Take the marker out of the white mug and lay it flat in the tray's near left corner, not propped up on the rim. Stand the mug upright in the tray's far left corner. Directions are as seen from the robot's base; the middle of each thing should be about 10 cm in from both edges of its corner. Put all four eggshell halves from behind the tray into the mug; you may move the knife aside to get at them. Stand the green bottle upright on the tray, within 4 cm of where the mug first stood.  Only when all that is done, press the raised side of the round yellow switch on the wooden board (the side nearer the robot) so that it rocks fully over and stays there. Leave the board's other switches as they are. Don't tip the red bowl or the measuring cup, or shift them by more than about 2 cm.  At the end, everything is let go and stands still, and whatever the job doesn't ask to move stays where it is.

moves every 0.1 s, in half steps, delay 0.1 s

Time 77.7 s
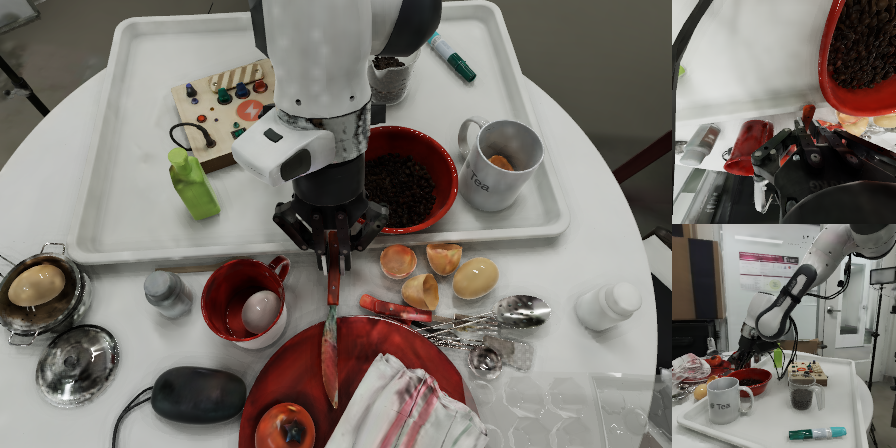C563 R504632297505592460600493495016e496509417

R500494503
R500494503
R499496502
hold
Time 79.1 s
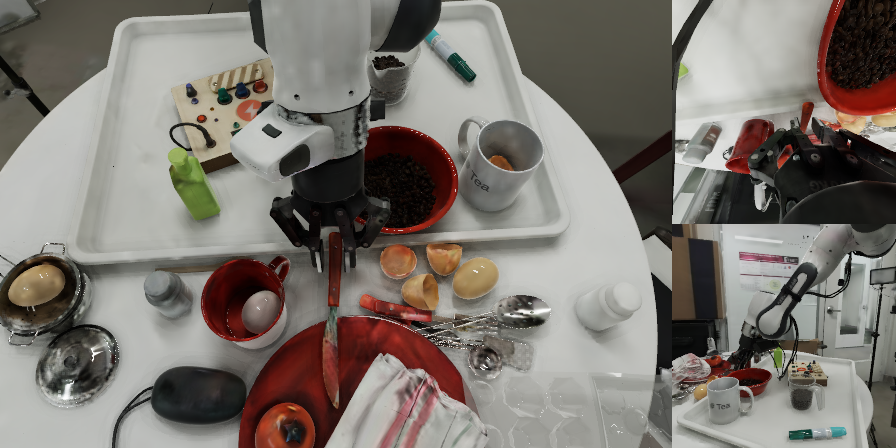C563 R504631298505592461600493495029e496508417

hold
hold
hold
hold
hold
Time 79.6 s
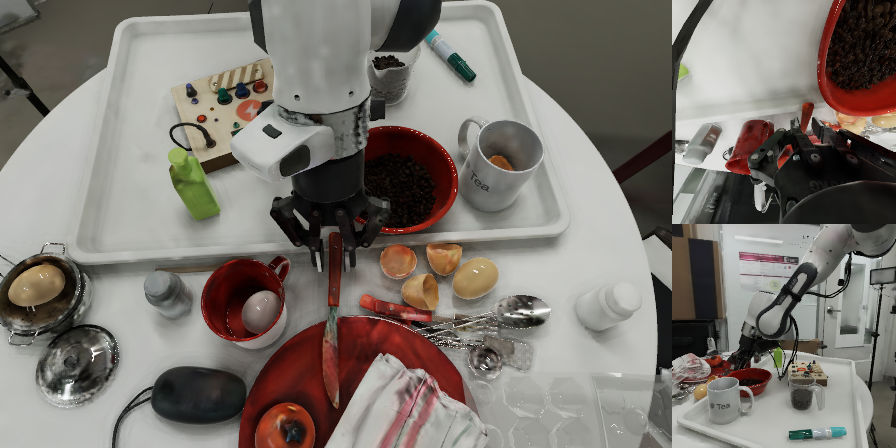C563 R504631298505592461600493495029e496508417

hold
R498472496
R498444496
R514416501509498502500
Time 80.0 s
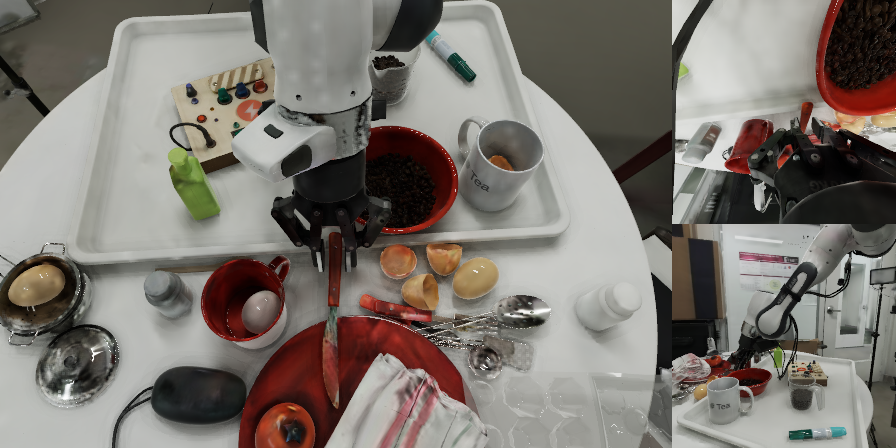C563 R504629297504592461600494496029e497506417

R532400511520496504500
R553422520529494503500
R562448522532494502500
R559478519527494501500
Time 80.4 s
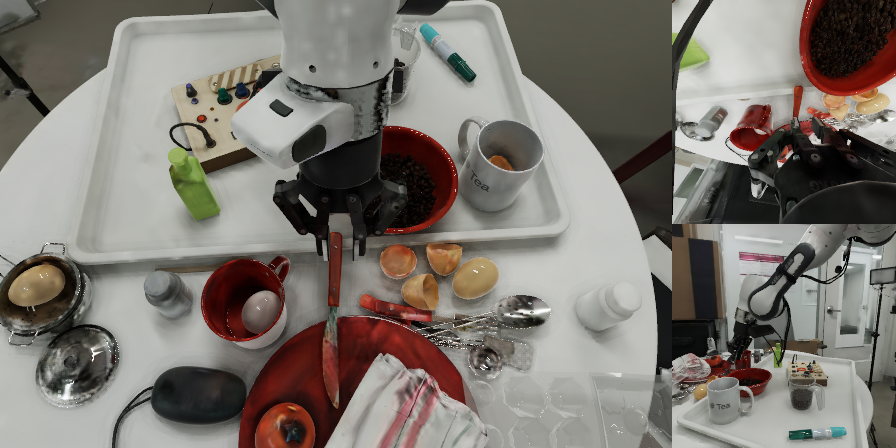C563 R508616298501596472600498498029e499499418

R550498512523496500500
R533510504514498498500
R525512497511498496500
R522514495508500496500
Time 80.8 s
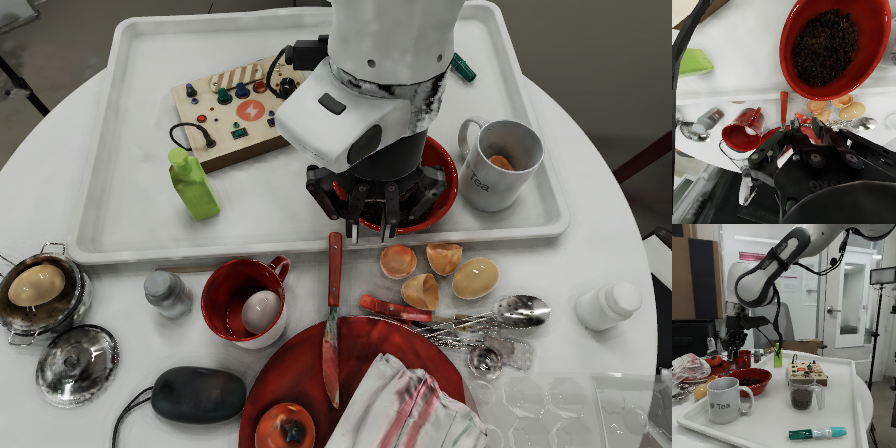C563 R514614301499598482600501500029e503498418

R523516493509498495500
R528516491509498495500
R530514491509498495500
R529514490509498495500
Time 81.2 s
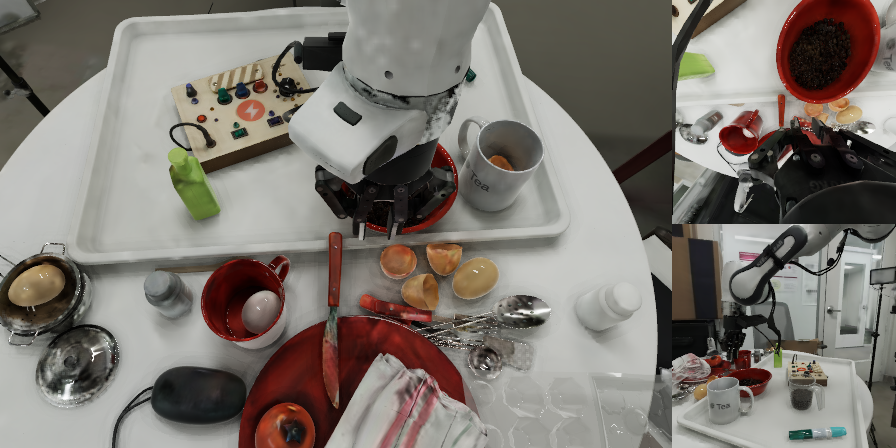C563 R516614301497599488600503500029e505500417

R523514488505498494500
R517516488502498494500
R512516489501500493500
R508516491499500492500
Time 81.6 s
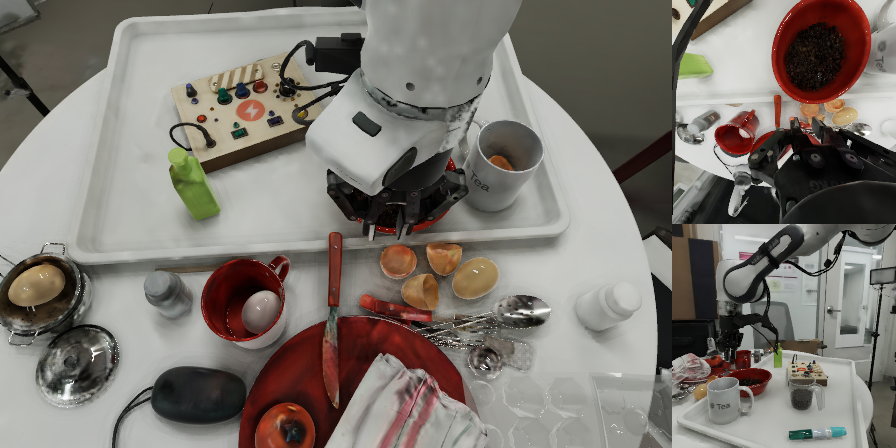C563 R518614301497600491600503501029e507502416

R508514491499500492500
R509512492498500493500
R508512493499500494500
R505508494
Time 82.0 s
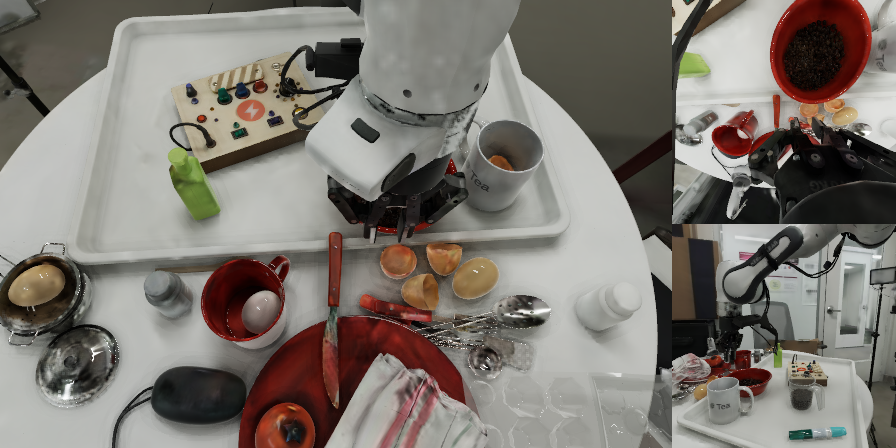C563 R518615301498600491600502501029e507504416

R502504494
hold
hold
hold
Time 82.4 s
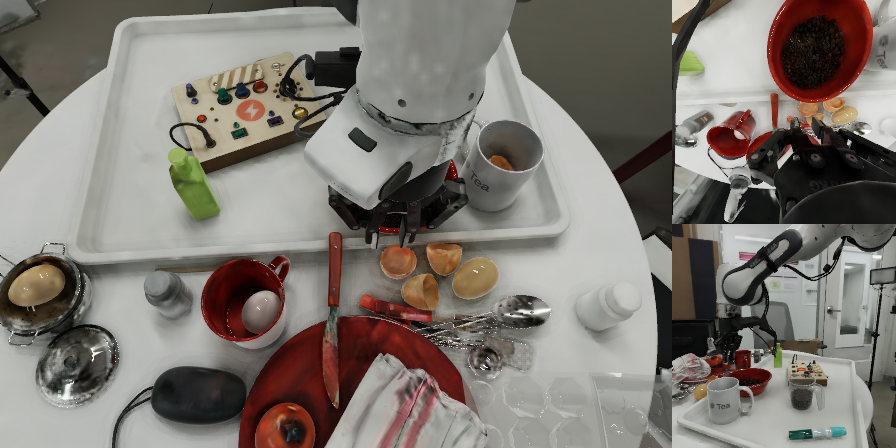C563 R518616300500600490600500501029e507506416

R502498504
R502500504
R502500504
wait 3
R500520500
R500540500497500500500
R501560496
R499572489
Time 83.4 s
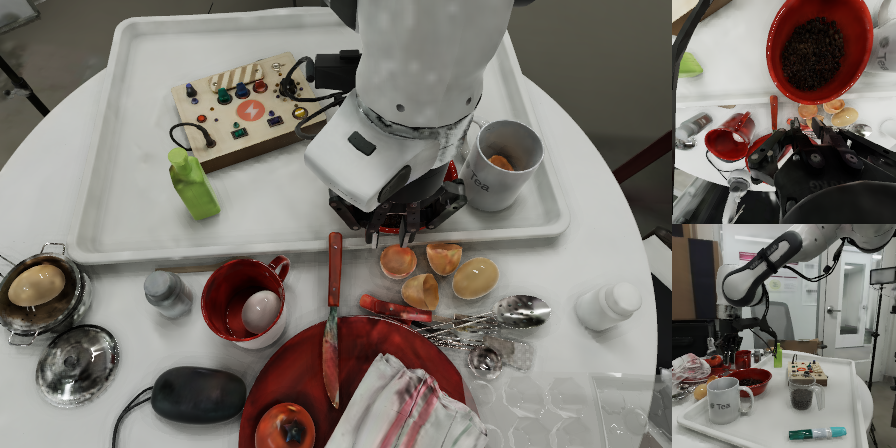C563 R519619301500600492600500501029e507508416

R498570480492500501500
R499566476490498502500
R499552476490498502500
R497542475490498502500
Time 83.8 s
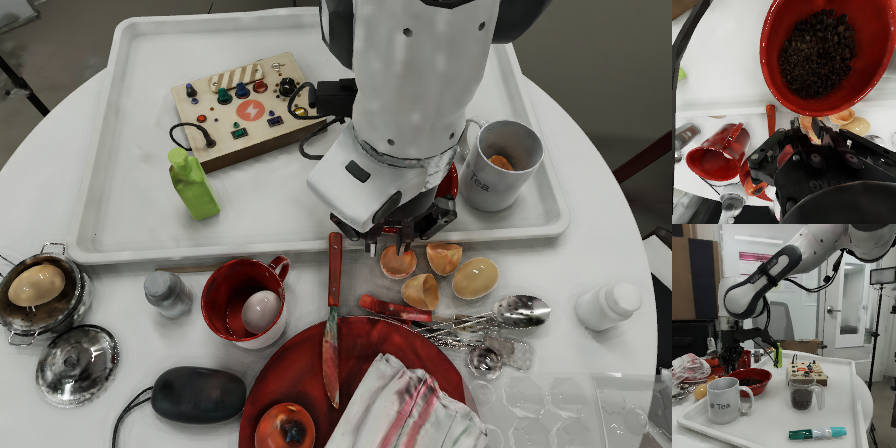C563 R519629302501600492600499501029e507514415

R496534476490500502500
R494530475492500504500
R495522478492500504500
R496514479492498504500
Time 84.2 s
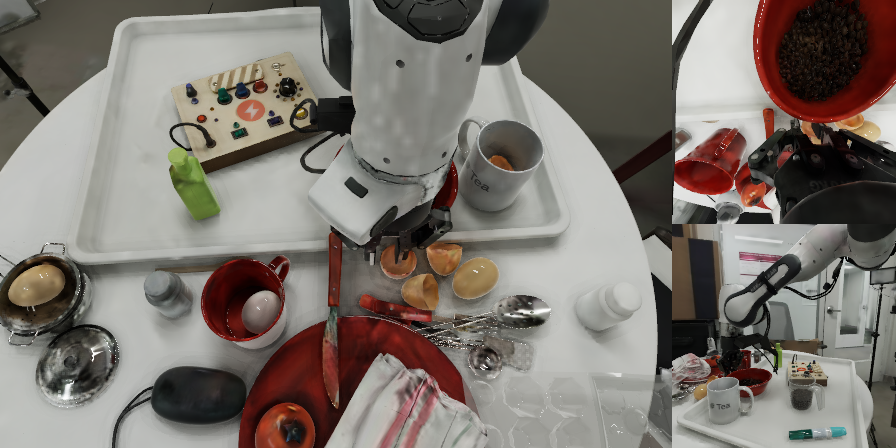C563 R519633301502600492600498501029e508519415

R497508482493498505471
R495504483493498505471
R495502483493498505474
R494502485493500505484
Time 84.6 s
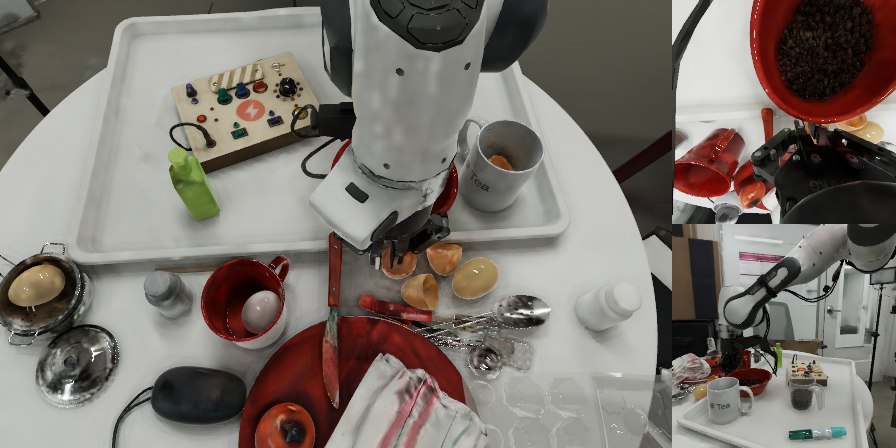C563 R519634301501600491600499501007e508521415

R494504488495500503493
R495508493496500502495
R498506496497500500495
R498506499497500500495
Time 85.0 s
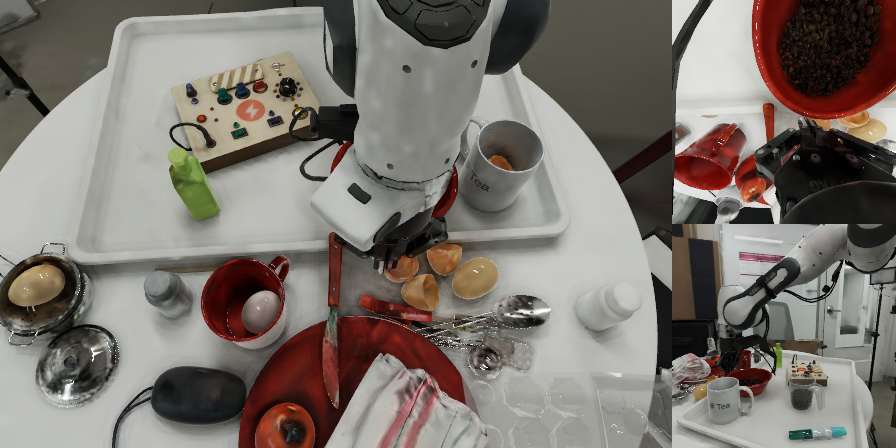C563 R519634299500599489600500502005e509522415

R499506502
R500506503
R501506506
R501506506
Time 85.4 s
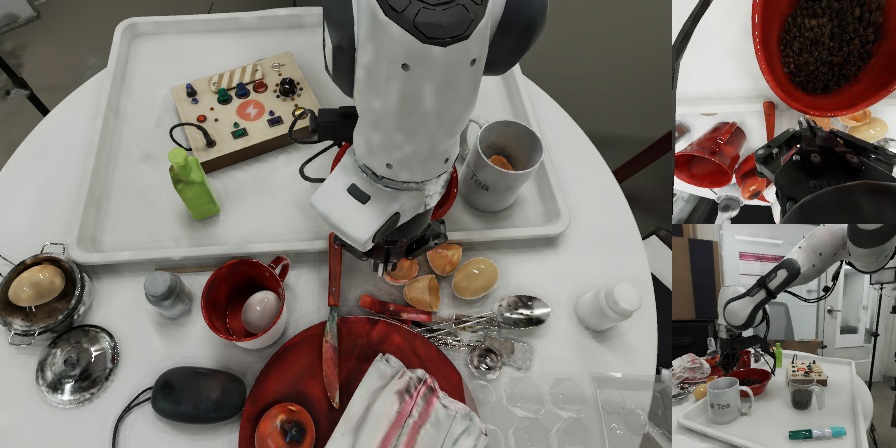C563 R519634298500599487600500502005e509522415

R491498495498500499495
R481488485494500501495
R474474479493500499495
R470460476493500499495
R477438481
R486418486
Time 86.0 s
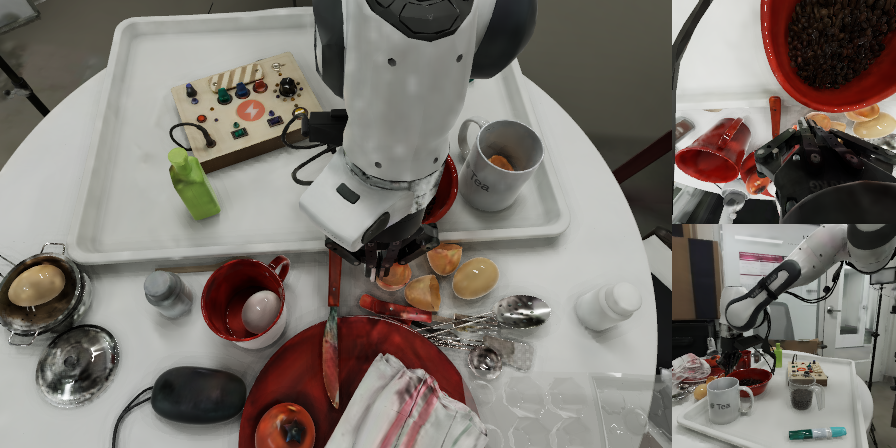C563 R515632295500599483600501501005e508521415

R495392493
R500374503
R503352513
R502338522507500498495
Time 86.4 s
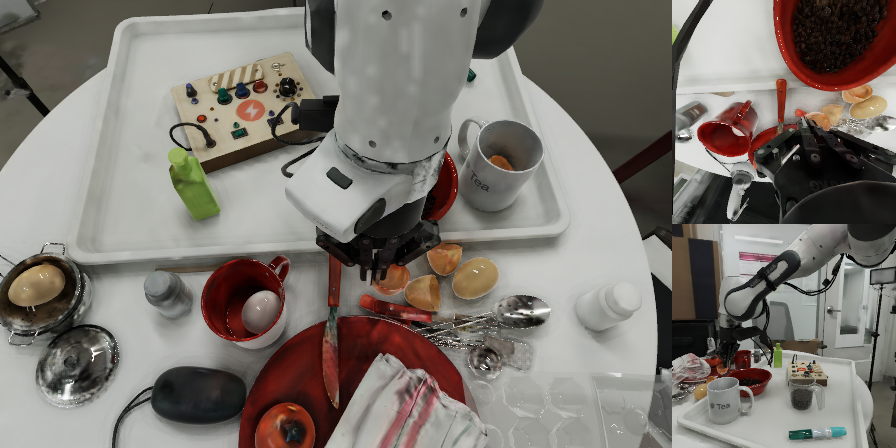C563 R514620291499598479600501501005e507513416

R525342551511500496495
R549354576515500497495
R569396599518502497495
R580432611518502497495
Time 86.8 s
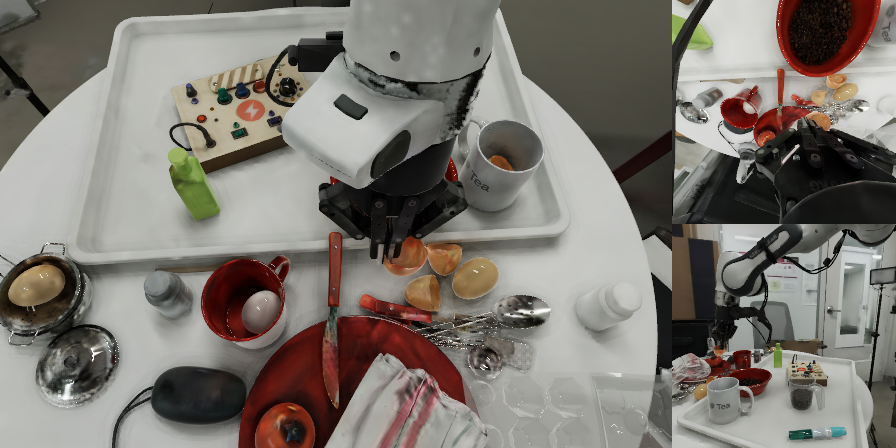C563 R518601293500598480600501502005e507499417

R581460616517502498495
R578472614516502500495
R576474607513502500495
R575470601510502500495
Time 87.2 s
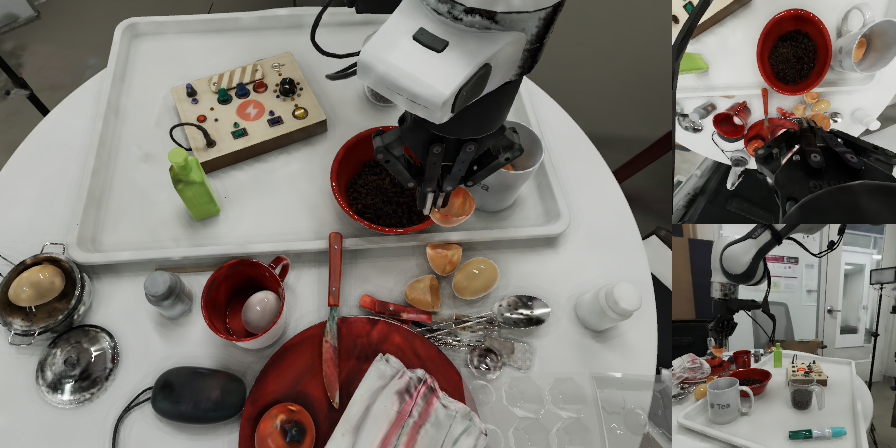C563 R530600305500599486600500502005e510487420

R575468599508502499495
R574466596508502499495
R574466596508502499495
R568474591507502501495
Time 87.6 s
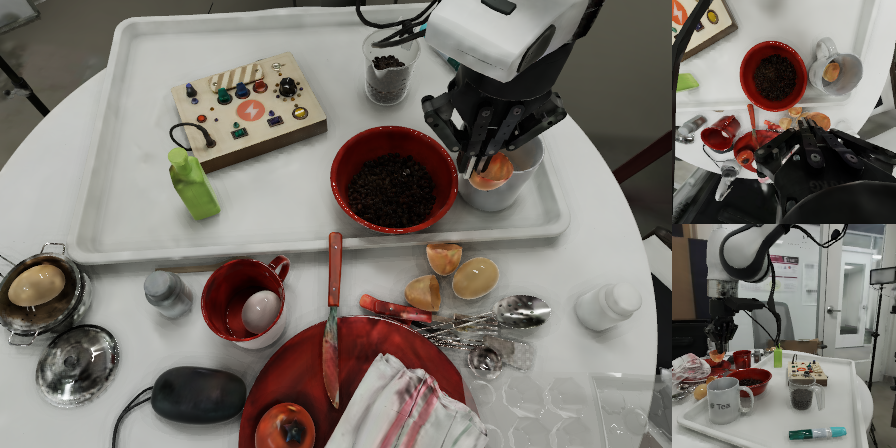C563 R542600315500600490600500502005e513481423

R560482582506502502495
R549488573
R538490561
R528486551
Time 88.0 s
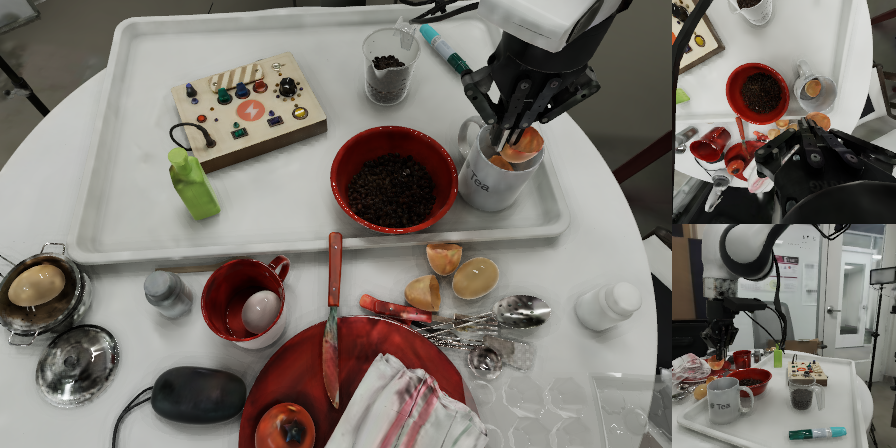C563 R551603324501600493600499502005e516478425

R517486542
R512484536
R509484530
R507484529
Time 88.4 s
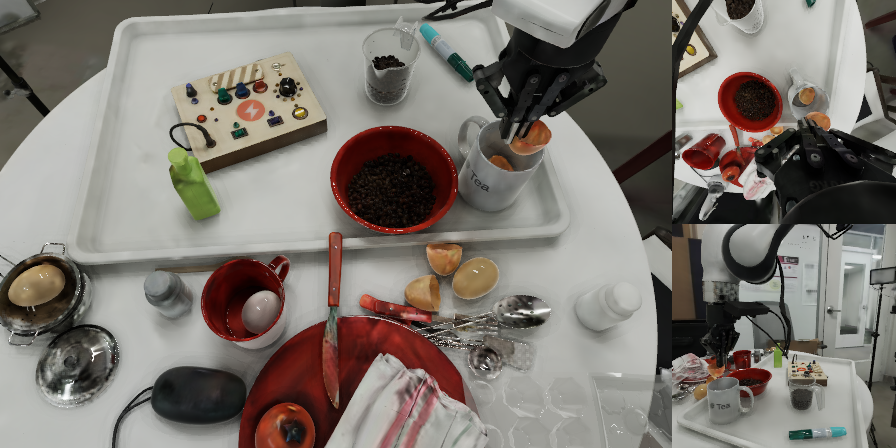C563 R554605327501600493600499501005e517477425

R509484528
R509484528
R507482523
R504480521
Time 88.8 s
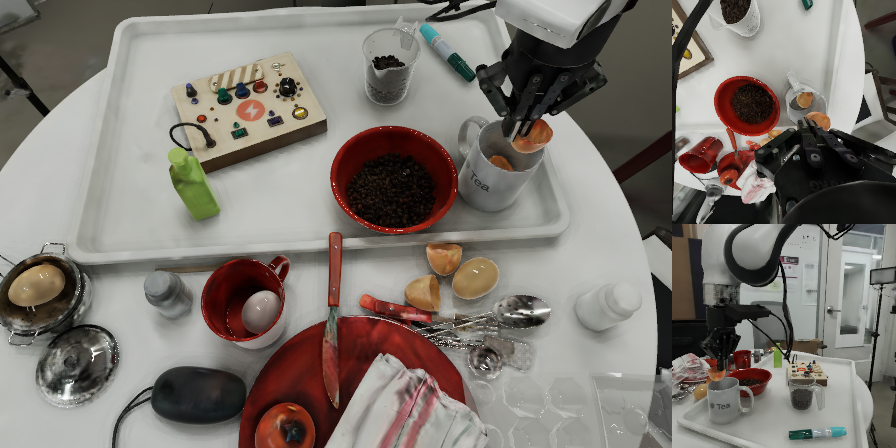C563 R555607329501600493600499501005e518477425

R502476517
R499474514
R499474514
R499474514
R499474514
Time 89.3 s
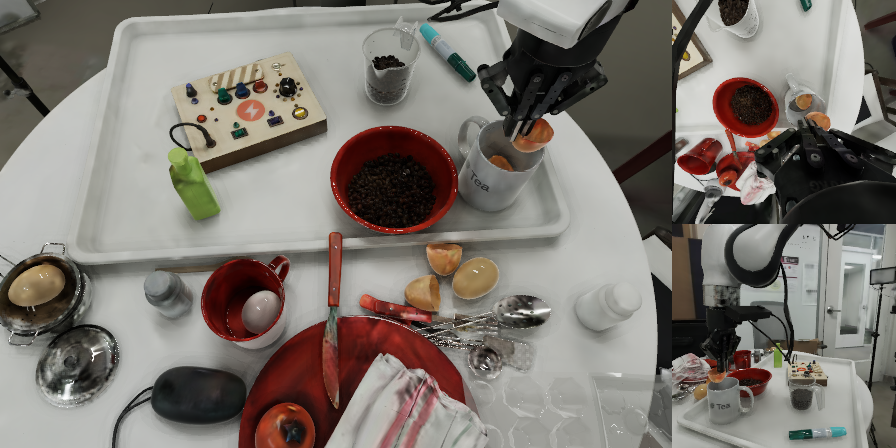C563 R555607329501600493600499501005e518476426

R499476514
R498480512
R498488509
R498496506
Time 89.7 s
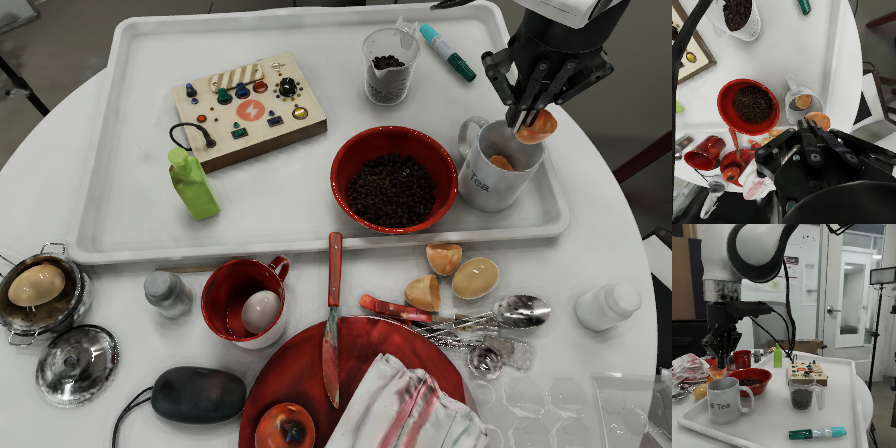C563 R555603331500600492600500501005e518474427

R499502504
R499506502
R498504499
R500502497
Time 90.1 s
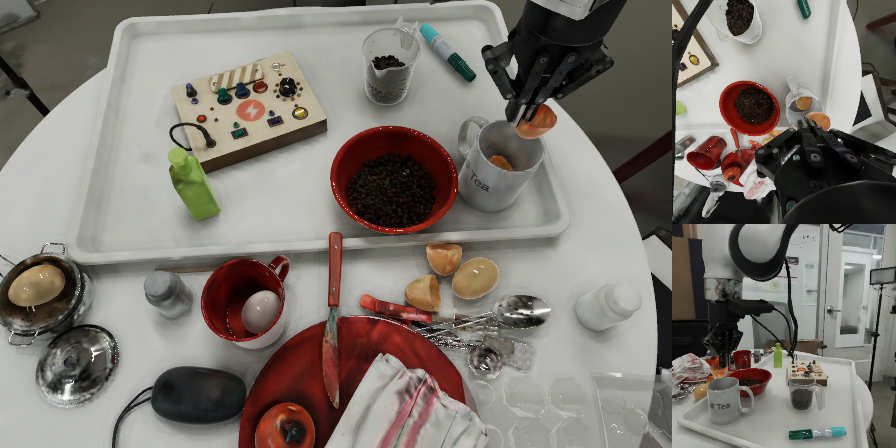C563 R555603332499600492600501501005e518474427

R500502497
R500502497
R500502497
R500502497
R501502496
R501502496
R501502496
R499528494
R499552494501500498495
R499578494
R501594493
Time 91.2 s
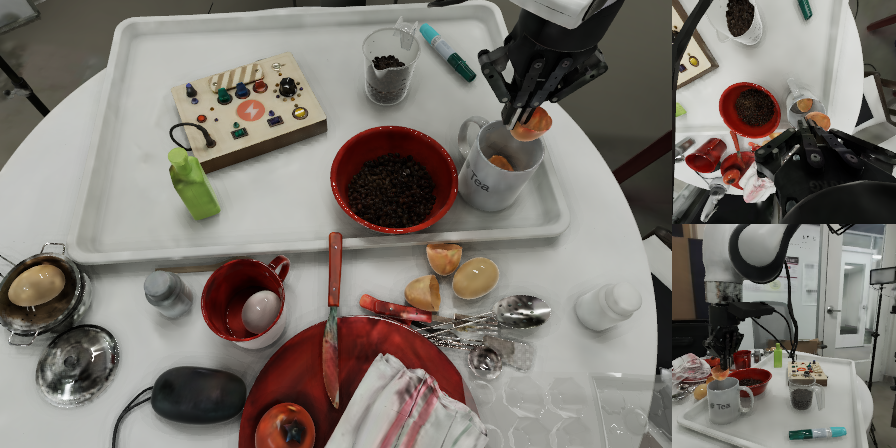C563 R554607332499600494600501501005e518476426

R504586488
R507574485
R508556483494500498495
R509544482494500498495
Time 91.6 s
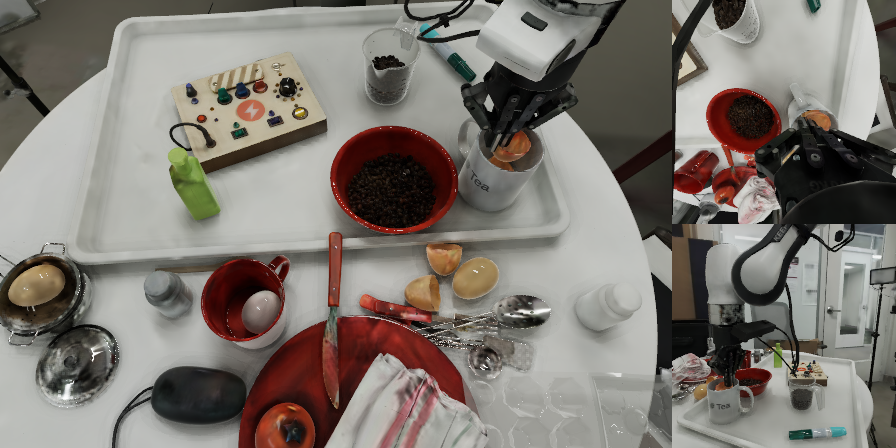C563 R554619333499600496600501501005e518483423

R511528483494500498495
R510516485493500499495
R510508485493498499514
R508504486493498499512
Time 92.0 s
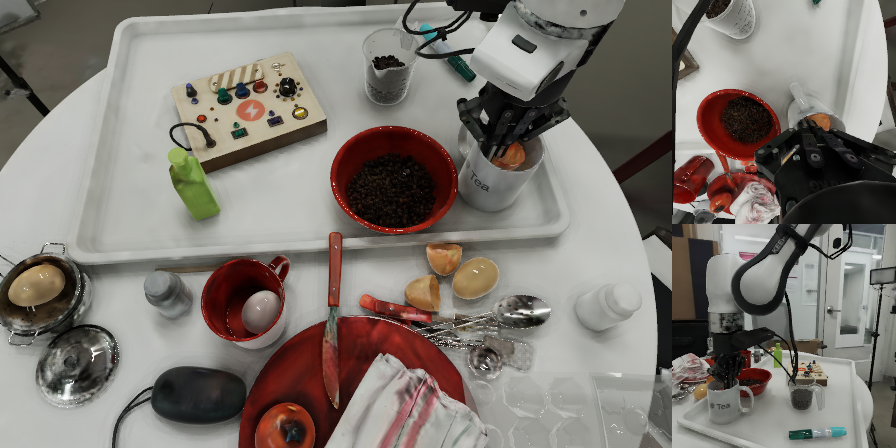C563 R554622333500600496600500501005e519486421

R507504488493500499512
R506504489
R505506494
R505504497
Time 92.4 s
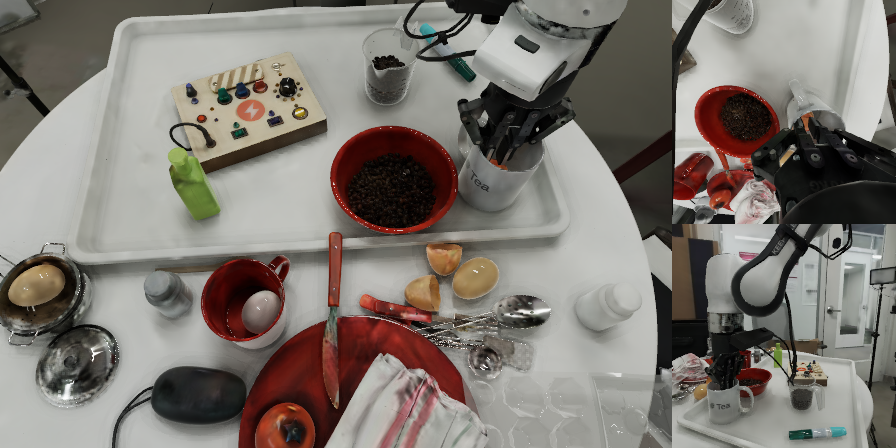C563 R555622331500600494600500501018e519486421

hold
hold
hold
hold
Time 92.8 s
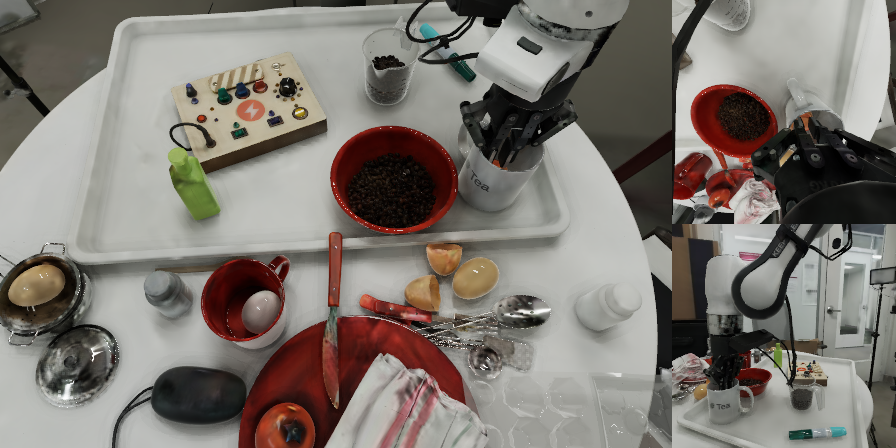C563 R555623331500600493600500501018e520485422

hold
R499474502
R499450502
R497412500
R496378502
R479394488497506507500
R464420474492510514500
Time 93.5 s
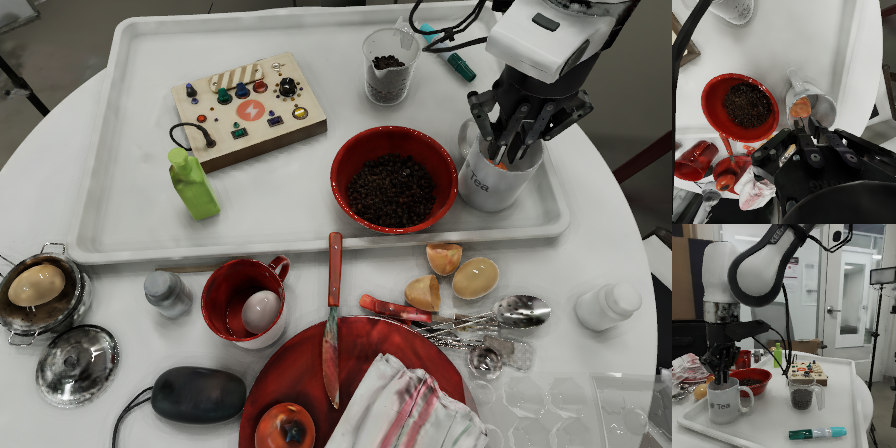C563 R555611326499599488600501500018e520482423

R459456477490510515500
R451488465487512520520
R450506450482514522520
R457508445481512518517
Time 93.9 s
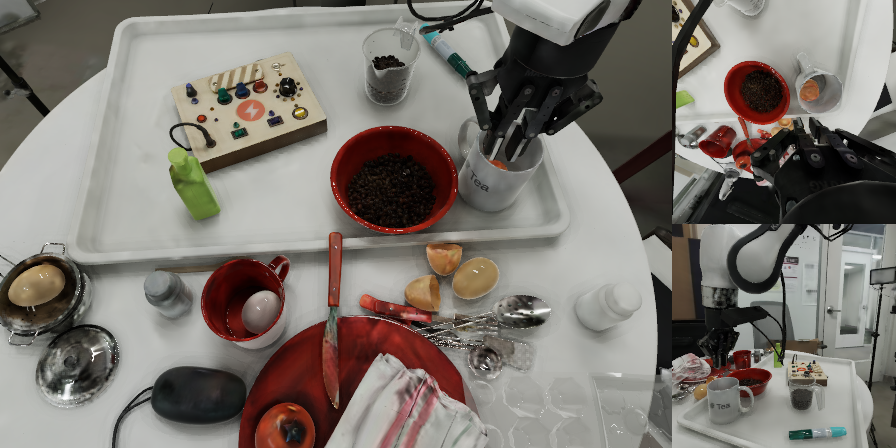C563 R547606320490598481599509493029e522479425

R460516432479512516508
R458522425478512518500
R458524425479512516500
R462528426482510516500
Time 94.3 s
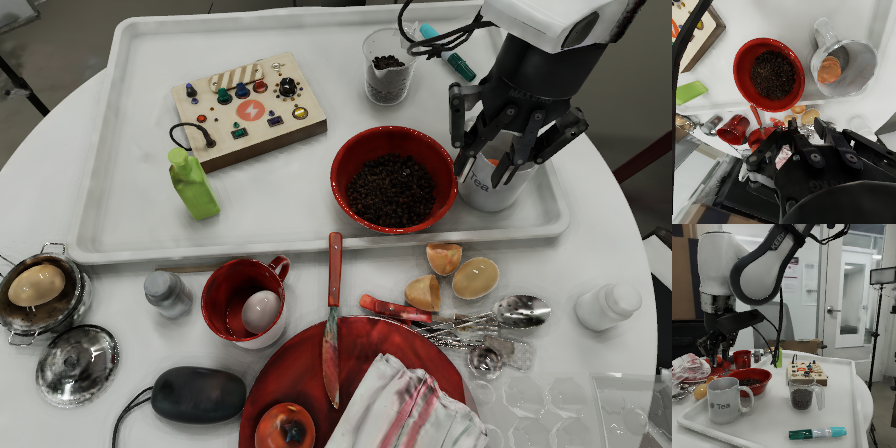C563 R541607311480594472597517485037e526483424

R469528434486508512500
R474526440487506510500
R476524447489506507500
R480520455492504507500
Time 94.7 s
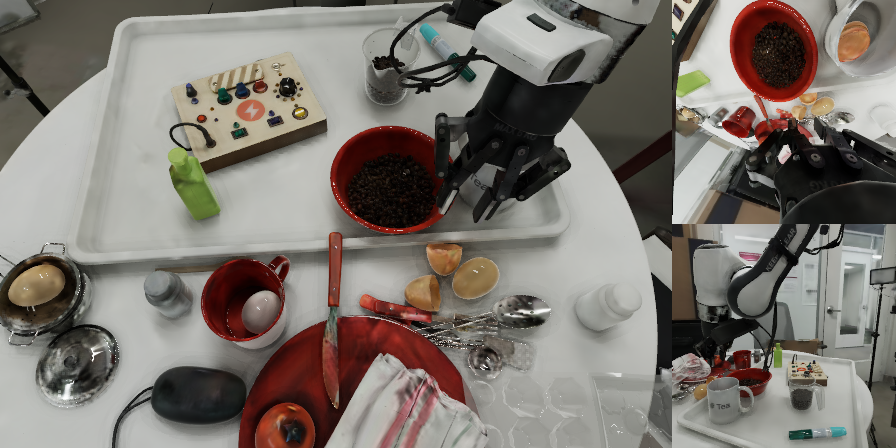C563 R536610303473590467596521480037e529490421

R486516466493502505500
R489514473496502505500
R489514478
R488516480
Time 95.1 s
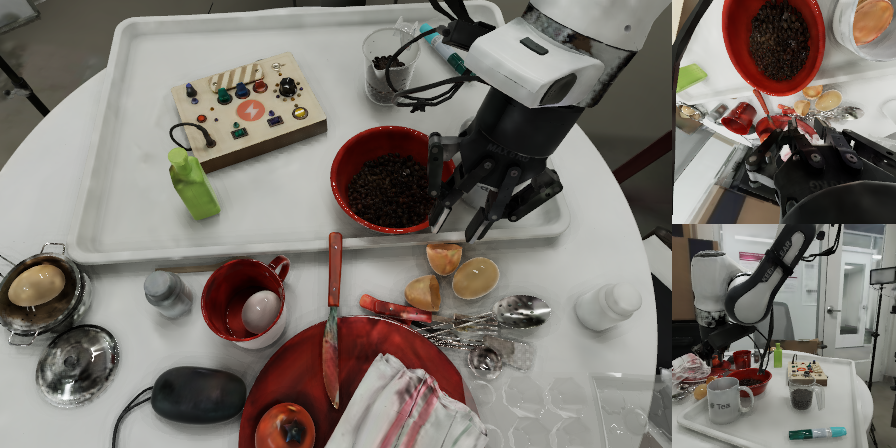C563 R535612299472589465595522479037e529495420

R485518480
R485518480
R485518483
R484514487
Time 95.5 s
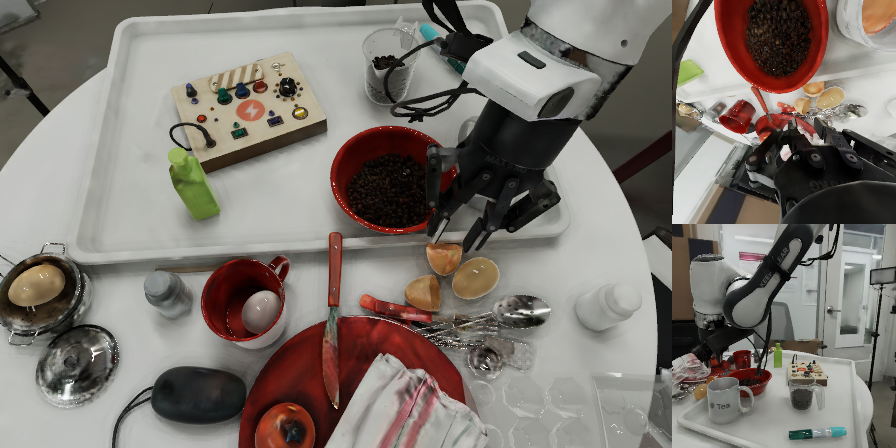C563 R534613297471588463595522479037e529498419

R485510493
R485508496
R488506498
R488506498
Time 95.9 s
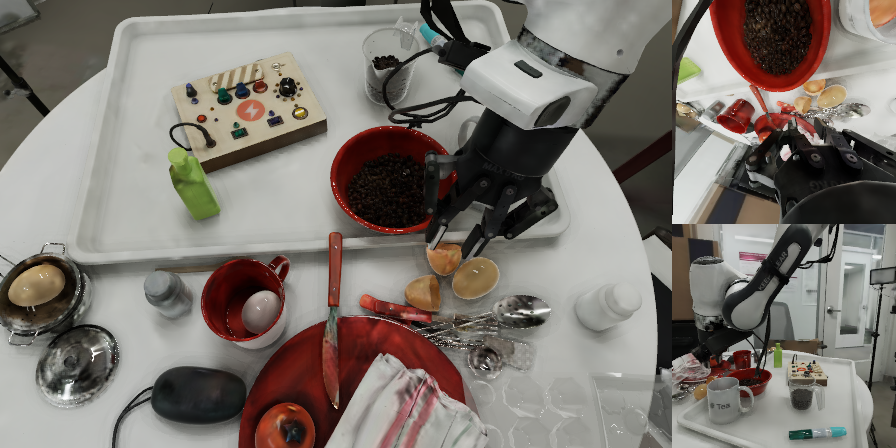C563 R534614296471588463595522478037e529499419

R489506501
R489506501
R494506501
hold
